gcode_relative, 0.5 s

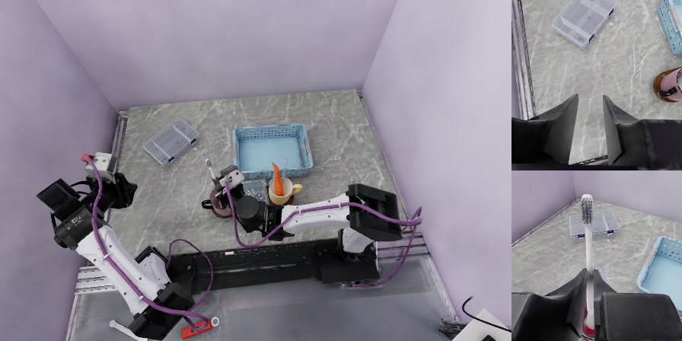R 211 95 231, 85 53 -2, 53 -85 -3, 9. L 207 347 261, 85 -21 -48, -23 -97 2, 34. Camera -148 -1 940, 47 -3 -88, -10 -100 -2

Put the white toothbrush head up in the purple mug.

T1 G91 G1 X-9.4 Y-5.8 Z-36.1 A-0.8 B0.5 C0.4 S0.0
T2 G91 G1 X0.0 Y0.0 Z0.0 A0.0 B0.0 C0.0 S34.0
